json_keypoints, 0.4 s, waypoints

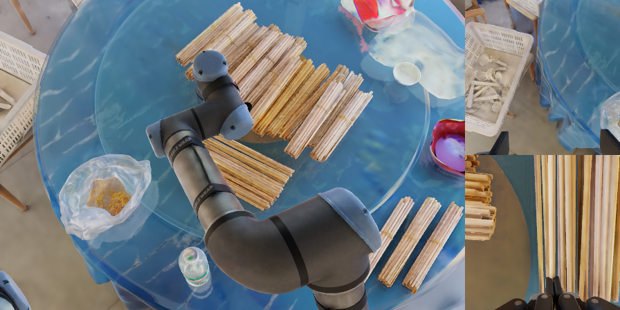R 660 -80 43, 1 -1 -100, -94 33 -1, 4. L 374 455 405, 49 3 -87, 0 -100 -3, 88. Camera 61 -241 1223, 41 8 -91, 19 -98 0
{"right": {"points": [658.9, -79.2, 162.6, 671.0, -83.9, 42.7, 648.5, -75.9, 42.5]}, "left": {"points": [314.6, 452.2, 509.1, 374.0, 401.5, 403.3, 373.6, 509.0, 406.3]}}

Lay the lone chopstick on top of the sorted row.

{"right": {"points": [607.2, -59.6, 156.8, 617.5, -63.6, 36.9, 598.4, -57.1, 36.7]}, "left": {"points": [314.6, 452.2, 509.1, 374.0, 401.5, 403.3, 373.6, 509.1, 406.3]}}
